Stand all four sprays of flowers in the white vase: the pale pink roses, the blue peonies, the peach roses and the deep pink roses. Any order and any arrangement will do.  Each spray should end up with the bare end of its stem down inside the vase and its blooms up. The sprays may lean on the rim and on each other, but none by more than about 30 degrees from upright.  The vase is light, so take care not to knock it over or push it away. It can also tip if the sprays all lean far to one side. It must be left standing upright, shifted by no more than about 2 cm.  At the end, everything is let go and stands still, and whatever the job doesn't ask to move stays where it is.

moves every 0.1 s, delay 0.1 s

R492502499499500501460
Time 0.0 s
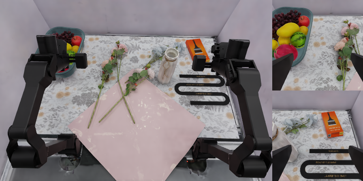C563 R581642362499564577600501500086 L428645367501565576600499500087

R485505499498499502460
R466511497495498505474
R452516496493498507495
R439518494492498508509
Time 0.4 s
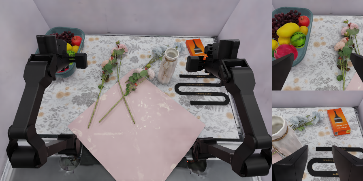C563 R568646361493568573600507503047 L428645367501565576600499500086

R435519494491498509500
R433519495491499509500
R434520495491500509500
R434520496491500508500
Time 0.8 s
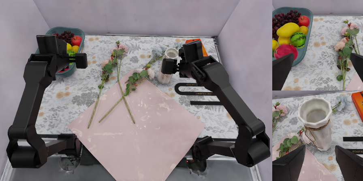C563 R541654359484575564598518503045 L428645367501565576600499500086

R433520496491500509500
R433519497492500509500
R434519497492500509500
R433520498491501509500
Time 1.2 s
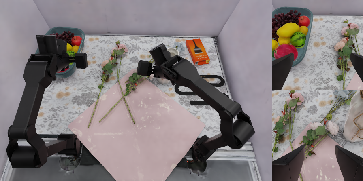C563 R517662358476579557596529501045 L428645367501565576600499500086

R433520498491501509500
R433520498492501508500
R434521498492501508500
R436524499493502508500
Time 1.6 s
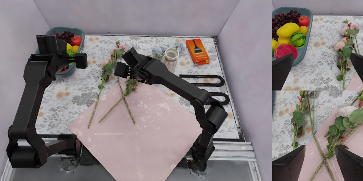C563 R490671357468582548592539496045 L428645367501565576600499500086

R436526501493502508500
R444530504495502506500
R451532507496501505500
R470527507498501502500
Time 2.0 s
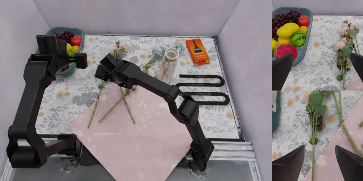C563 R464685359461582542588547489045 L428645367501565576600499500086

R485520507
R495509504
R498502502
R500498501
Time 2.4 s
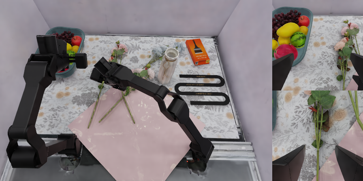C563 R460691360461582541588547489045 L428645367501565576600499500086

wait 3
R495506503500499501491
R492513506500500501491
R488523507
R486528509
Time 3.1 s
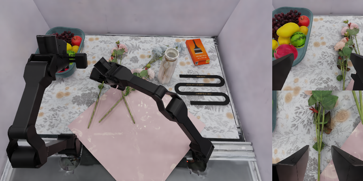C563 R458695362461582541587548488037 L428645367501565576600499500086

R486525507
R488520506
R492514504
R494511504
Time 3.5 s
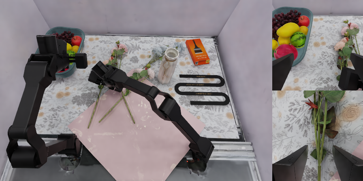C563 R454704365461582541587548488036 L428645367501565576600499500086

R497506502
R498502501
hold
hold
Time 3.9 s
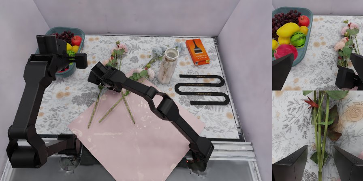C563 R453706366460582541587548489036 L428645367501565576600499500086

hold
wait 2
R500500499500500500463
R500500500500500500463
R501500500500500500479
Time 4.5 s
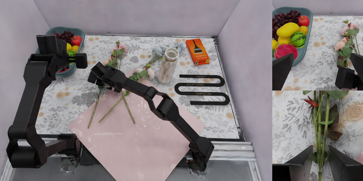C563 R452706365460582541587548489014 L428645367501565576600499500086

R500499500500500500494
R500501500500500500495
hold
R502502500
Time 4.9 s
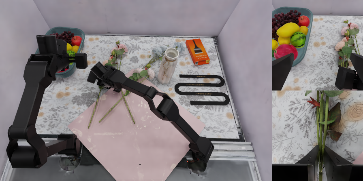C563 R452705365460582541587548489004 L428645367501565576600499500086

R502493500
R501484500
R502469500502499503496
R503458501504499506497
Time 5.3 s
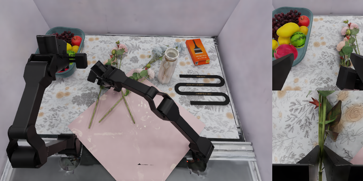C563 R453701365460582541587548488003 L428645367501565576600499500086

R513461504506498507497
R523466507508498507497
R534461511513497506497
R539453512516496506497
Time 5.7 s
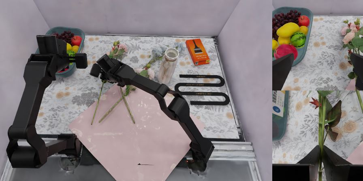C563 R462686368452573548583556496002 L428645367501565576600499500086

R539441513519496504498
R538437513520497501498
R537436511520498499498
R536436510520498499498
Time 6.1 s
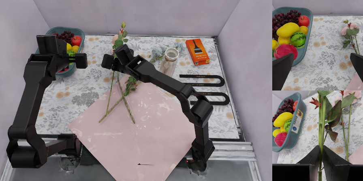C563 R477662373448557563581556516002 L428645367501565576600499500086

R536435510521498498498
R536435510521499497498
R536435510521500497498
R536435510521500496498
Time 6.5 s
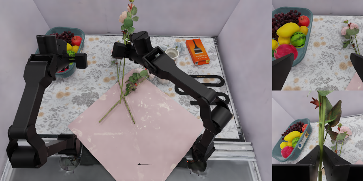C563 R491637378448541575583546532002 L428645367501565576600499500086

R536434509521500496498
R536434509522501496498
R536434508522502496498
R536434508522502495498
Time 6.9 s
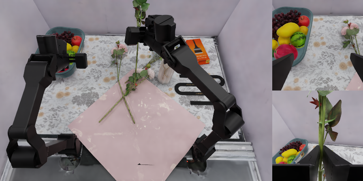C563 R503615382451523584586531541002 L428645367501565576600499500086

R537434507522503495498
R538434507522504496498
R534439506521504496498
R531443504519504496498
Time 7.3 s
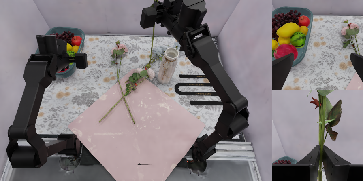C563 R520586387456498590589510544002 L428645367501565576600499500086

R522461503513504497498
R514475502509503498498
R506488500505501500498
R501495499
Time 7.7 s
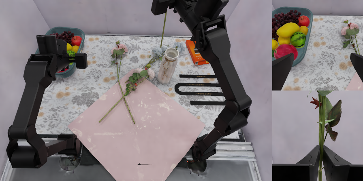C563 R526575388459489590591501541002 L428645367501565576600499500086

R501497499
R500497498
R500497498
R500498498
R501498499
hold
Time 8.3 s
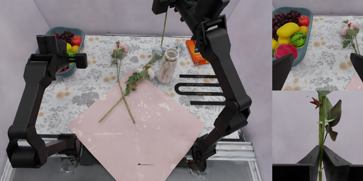C563 R526575388459487590591501541002 L428645367501565576600499500086

hold
hold
hold
R507502501499501499498
R516503503499504498498
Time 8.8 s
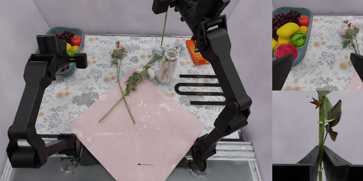C563 R527574388459487590591501541002 L428645367501565576600499500086

R527509504499507497498
R533515505500509497498
R524522503500506498498
R511526500
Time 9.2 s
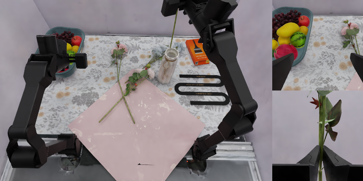C563 R537579390467489594594498533002 L428645367501565576600499500086

R502528498
R500529498
R499528499
R501529501499500499498
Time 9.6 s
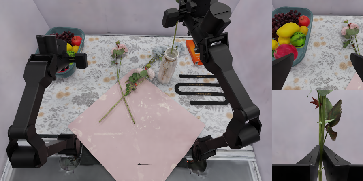C563 R539592389467490594595498532002 L428645367501565576600499500086

R500530501
R499531502499500499498
R499536502498500499498
R498540502498500498498
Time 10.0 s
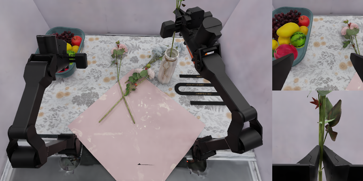C563 R539605389467492594595497533002 L428645367501565576600499500086

R499542501
R500543501498500499498
R501541500498500499498
R501541500498500498498
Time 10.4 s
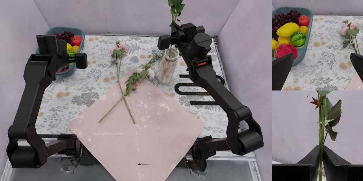C563 R538620390467495594594496533002 L428645367501565576600499500086

R501540499
R501540499498501499498
R501533498
R502526498499500499498
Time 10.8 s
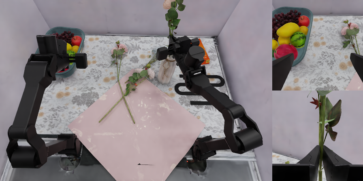C563 R539637389467498595594496532002 L428645367501565576600499500086

R502519499
R502513499
R500506499
R500502499
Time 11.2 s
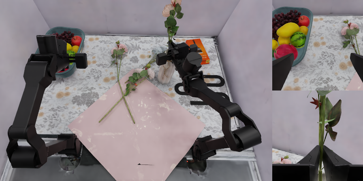C563 R540642388468499595595495532002 L428645367501565576600499500086

hold
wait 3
R501500500500500500517
R501500499500500500517
R501500499500500500514
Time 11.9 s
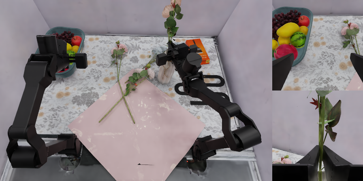C563 R540643388467499595594495532013 L428645367501565576600499500086

hold
hold
hold
hold
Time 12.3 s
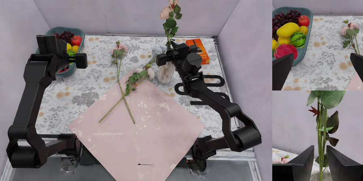C563 R540643388467499595594495532018 L428645367501565576600499500086

hold
R502500493
R505500486
R509499474
R512500466499500499500
R500498466494499497500
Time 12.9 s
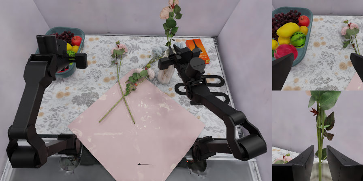C563 R542642380467498595594495532018 L428645367501565576600499500086

R488493469490499496500
R475499476485498494500
R467506482482498493500
R457516488478497493500
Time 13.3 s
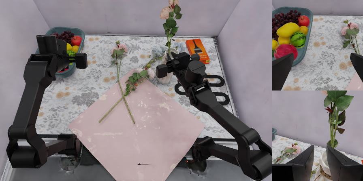C563 R534642368465519592593494537018 L428645367501565576600499500086

R452521491475497493500
R447526493473498493500
R445530494473498492500
R447531495474499492500
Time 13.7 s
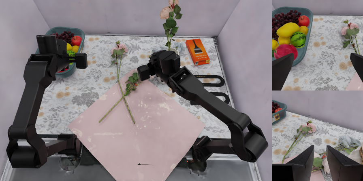C563 R513652365466554577591499541018 L428645367501565576600499500086

R449531496475500493500
R452531496477501494500
R455531497478500494500
R459531498480500494500
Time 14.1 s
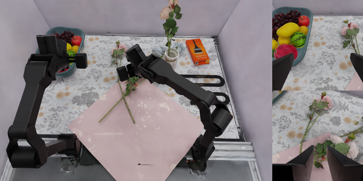C563 R496664363472576558591503540018 L428645367501565576600499500086

R462532499482501495500
R468537502485501495500
R473542504487501495500
R484535505493501497500
